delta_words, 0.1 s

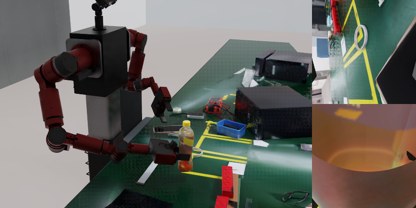R 123 748 1425, 96 21 19, 19 0 -98, 52. L 57 746 1870, 29 43 -85, -34 88 33, 78. Camera 866, 0 34 94, 100 0 0

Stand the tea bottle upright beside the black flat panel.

R right 9 down 5 near 65 cw 8 close 40 L left 42 down 15 away 47 ccw 2 tipright 9 open 1
